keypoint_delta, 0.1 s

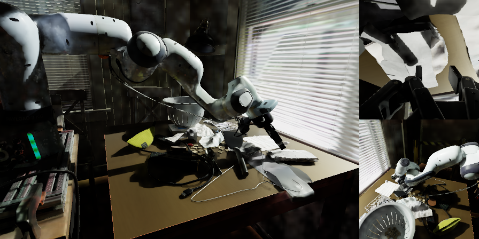R 434 331 784, 59 79 -13, 20 1 98, 40. Camera 375, 0 27 96, 100 0 0

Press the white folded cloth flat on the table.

R494504495503499506502498497
